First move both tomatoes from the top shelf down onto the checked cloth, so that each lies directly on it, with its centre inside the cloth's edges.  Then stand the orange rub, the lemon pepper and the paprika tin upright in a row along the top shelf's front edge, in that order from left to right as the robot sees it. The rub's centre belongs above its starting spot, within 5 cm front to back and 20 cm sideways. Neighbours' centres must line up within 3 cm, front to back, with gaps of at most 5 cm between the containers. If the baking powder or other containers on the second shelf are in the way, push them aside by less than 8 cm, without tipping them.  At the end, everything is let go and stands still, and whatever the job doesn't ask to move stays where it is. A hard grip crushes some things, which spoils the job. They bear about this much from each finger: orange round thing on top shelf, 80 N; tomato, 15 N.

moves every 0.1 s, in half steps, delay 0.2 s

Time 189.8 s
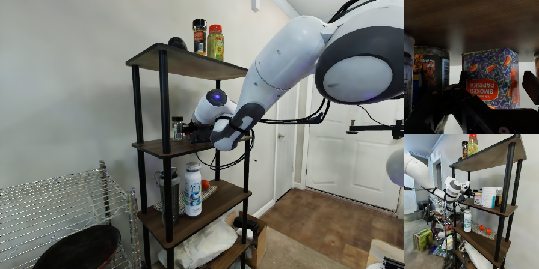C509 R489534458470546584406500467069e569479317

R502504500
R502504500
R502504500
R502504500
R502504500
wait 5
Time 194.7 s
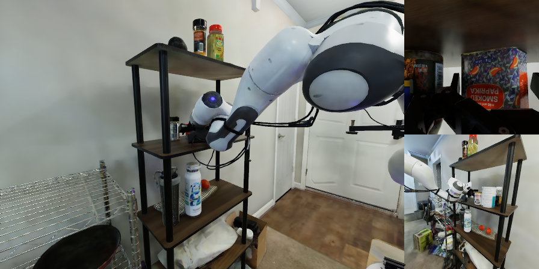C509 R487535464472546584405500469084e567481322

R502498498500500500460
R502498498500500500460
R502498498500500500460
R502498498500500500460
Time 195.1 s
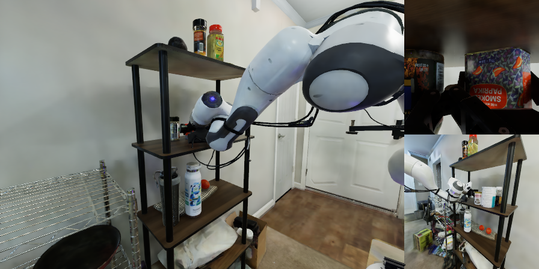C509 R488535464473546585405500469071e567481322

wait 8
R507484480
R513468463
R523468433
R530474409
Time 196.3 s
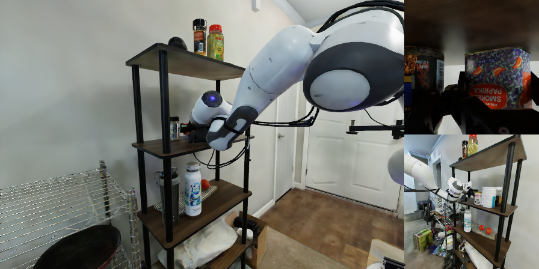C509 R488533463473545585405501469071e567481320

R540486390
R543494384494500502490
R544500392492500502490
R542504404492502504490
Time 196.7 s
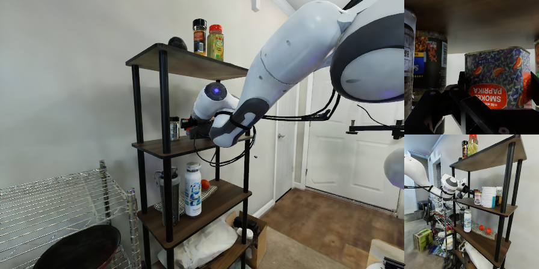C509 R491526450473544586405503468071e571477307

R532508437492502504490
R523512465494502504490
R514512487494502504490
R510510500496502504490
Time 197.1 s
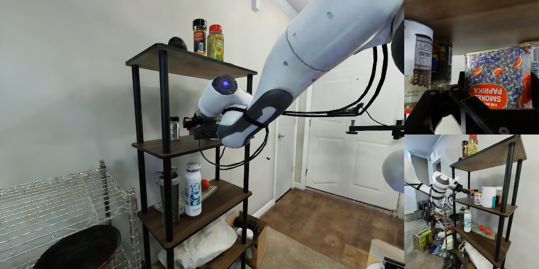C509 R495525438473545585405503468071e576474297

R506508502496502504490
R502506500496502504490
R500504498
R498504498
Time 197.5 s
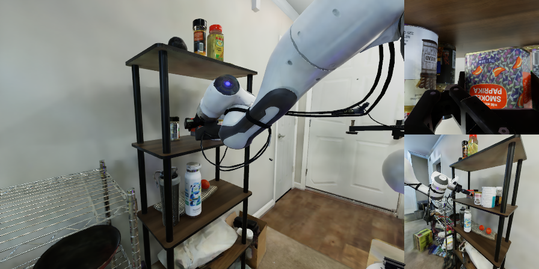C509 R496526438473545585405502469071e577474296

R498504498
R498504498
R496504498
R496504498
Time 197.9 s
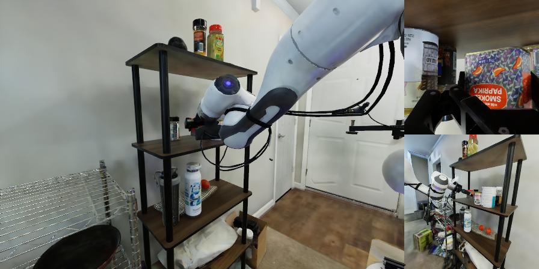C509 R497526438473546585405500469071e577473296

R496502498
hold
hold
hold
hold
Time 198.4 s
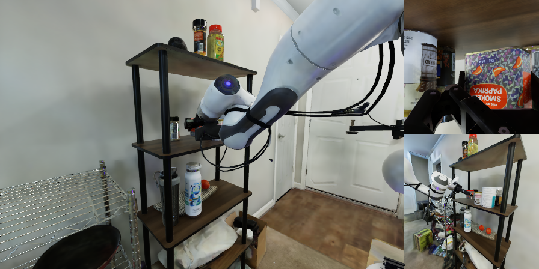C509 R496527438473546584405500469071e578473296

R515490469500496500490
R530480439500492500490
R545470410500488500490
R552468396500484500490
R558470392502482498490
R560472396502482498490
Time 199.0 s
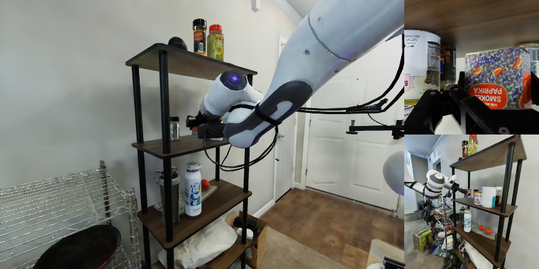C509 R499524430471546584405499468071e584471290

R562462405502482498490
R565448415504482498490
R570428435506482498490
R574412453506482498490
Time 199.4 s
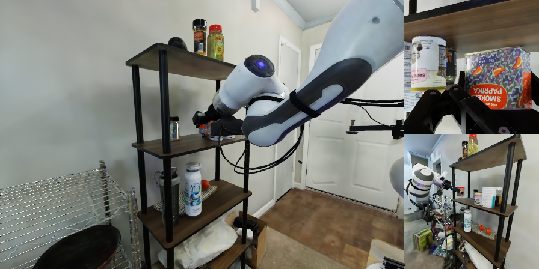C509 R506520414465548581408498461071e599466280

R575398479508484498490
R572388499508484498490
R571380519506486498490
R569374531506486498490
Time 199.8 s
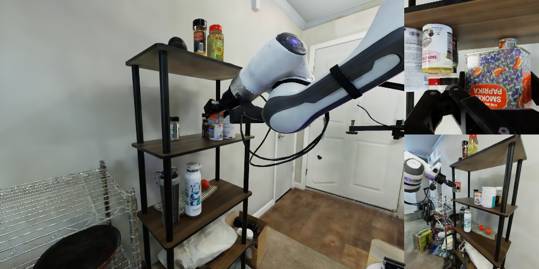C509 R516509409458548577411498454071e617462278

R568362539504484498490
R564350546504482500490
R564338552504482500490
R566328555504480502490
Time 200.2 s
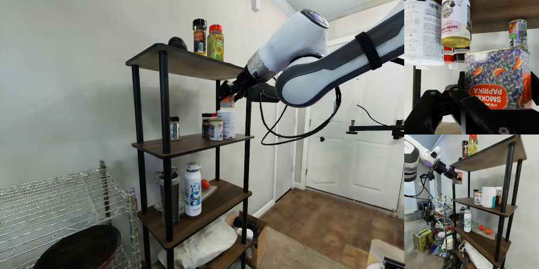C509 R527493414455547576414500449071e632460283

R570320559502480502490
R574314561502478502490
R573310565502478502490
R569308567504476502490
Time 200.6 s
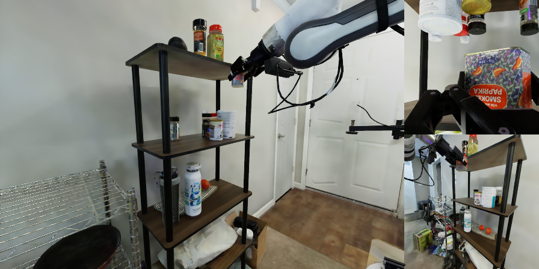C509 R538471423450548572418500443071e645459291

R535332583504476504490
R502358598504476504490
R452404612504480502490
R417438621506482500490
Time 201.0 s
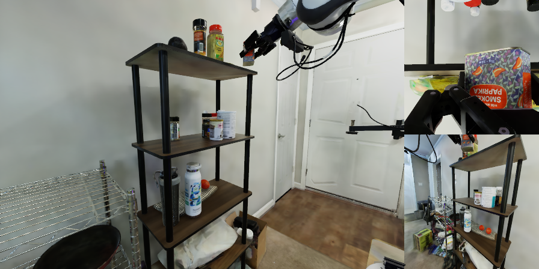C509 R549448432442548566424499435071e652458301

R402472616506486500490
R406490610506488502490
R437506583508492502490
R470514559510496504490
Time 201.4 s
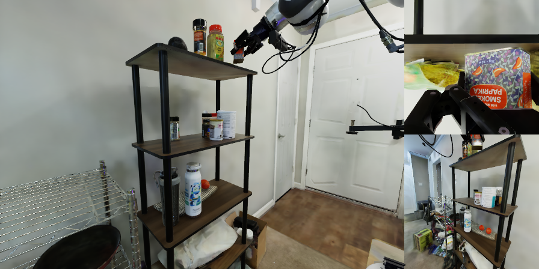C509 R537446448436549559431498427071e642455316

R495498536510500506490
R511496522506500506490
R515496515
R517496515
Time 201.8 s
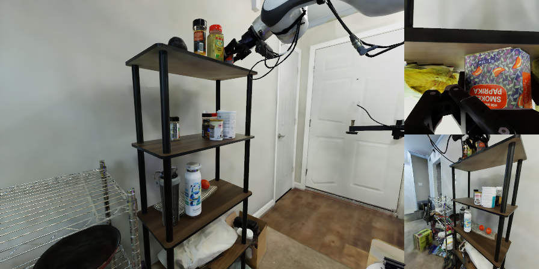C509 R531448453435548559433500426071e635454322

R517496515
R517496515
R515496513
R512496512
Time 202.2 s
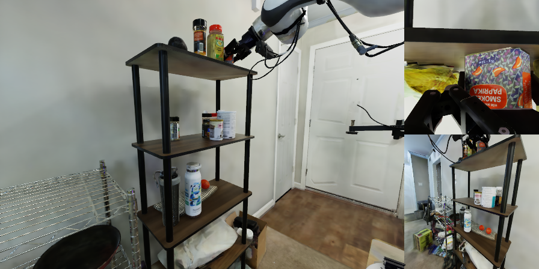C509 R531448454435548559433500426071e635454322

R510496510
R506498504
R504498500
hold
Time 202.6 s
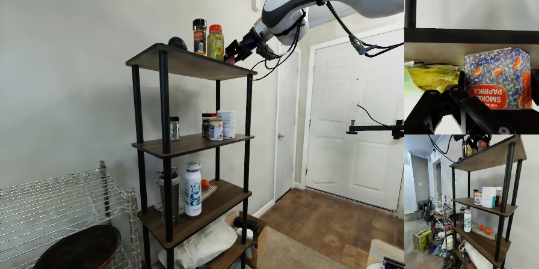C509 R533448456435546560432500426071e635454322

R500498496
R500498496
R500498496500500500514
R500498496500500500513
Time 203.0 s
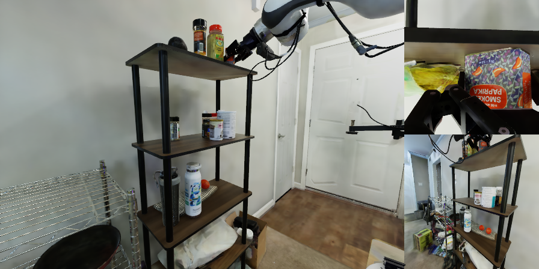C509 R533448456435546560432500426071e635454322

R500498496500500500513
R500496496500500500507
R502490496
R502490496
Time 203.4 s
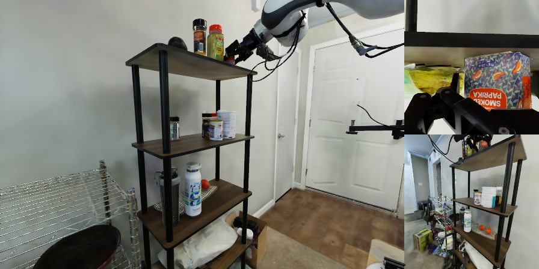C509 R533449456435546560432500426085e635454322

R500492496
R500494498
hold
hold
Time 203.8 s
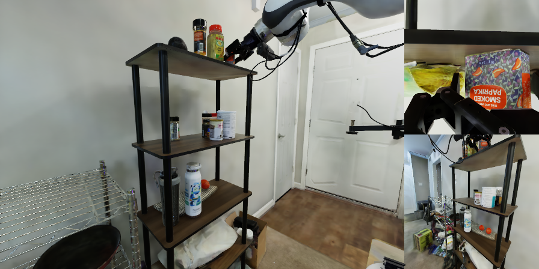C509 R533448455434546560433500426085e636454322

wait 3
R525492479
R548486458
R571472429496498498500
R586464405492496496500
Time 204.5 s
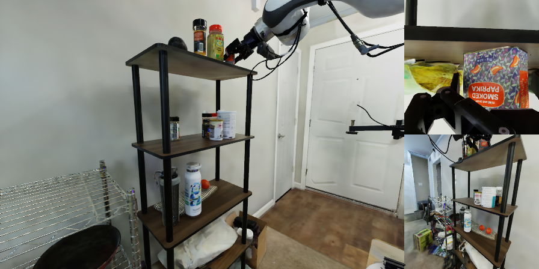C509 R533447455434545560433501426085e637454321

R586448387488490492500
R581434377484486489500
R566438389483486487500
R551442410483488487500
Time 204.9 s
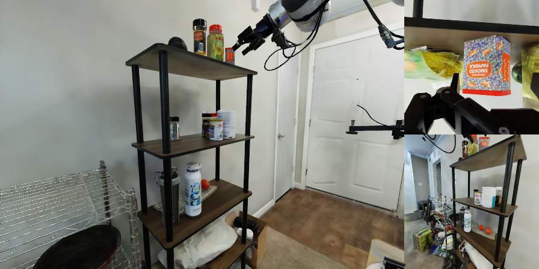C509 R544439443434548558435502424085e646455315

R528466449488494490500
R511486480492498492500
R498502498494502494500
R494508504494502496500
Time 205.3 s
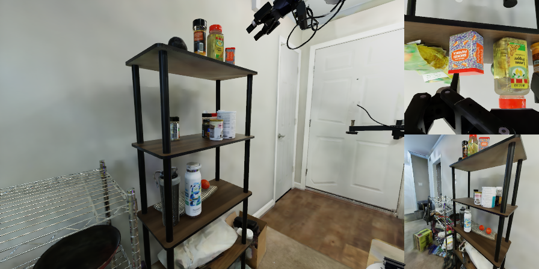C509 R552429429432553550441501419085e653457310

R494506506494502496500
R496506506496502496500
R496502506
R498498506
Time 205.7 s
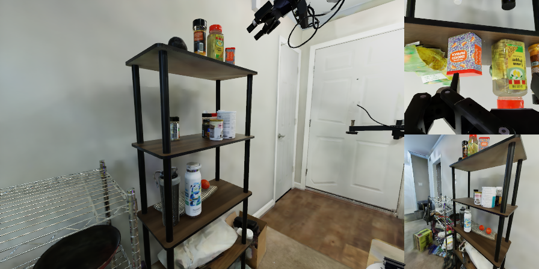C509 R552430428432555549442501419085e652457311

R502498506
R504498504
R504500502
R504500502
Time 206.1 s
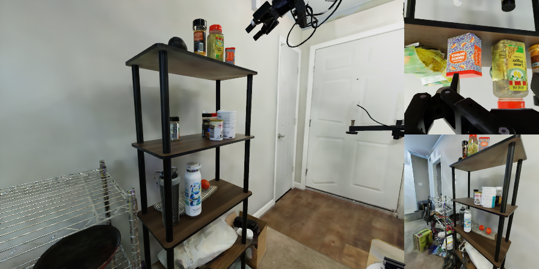C509 R551430429433556549441501419085e651457311

hold
hold
hold
hold
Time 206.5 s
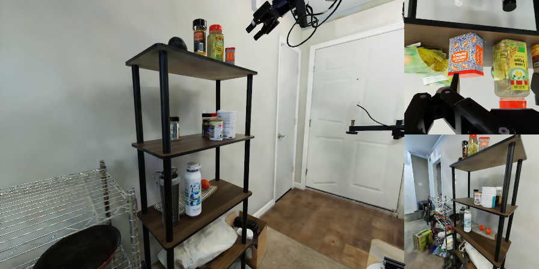C509 R552430429433556549441501420085e651457311

hold
hold
hold
hold
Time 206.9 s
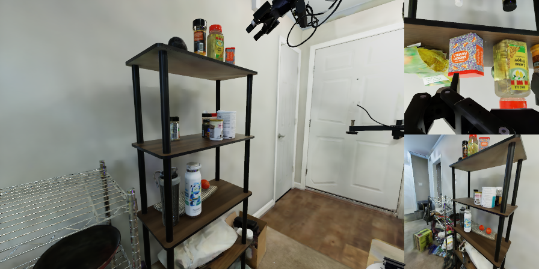C509 R552430429433556549441501420085e651457311

hold
hold
hold
hold
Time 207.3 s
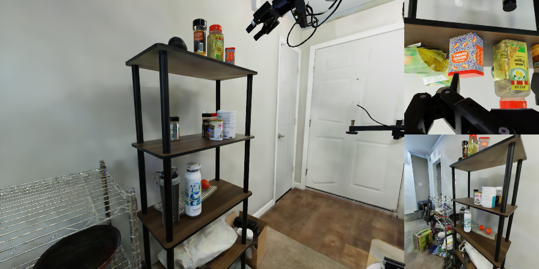C509 R552430429433556549441501420085e651457311

hold
hold
hold
hold
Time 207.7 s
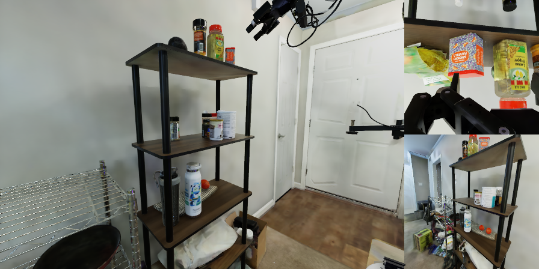C509 R552430429433556549441501420085e651457311

done
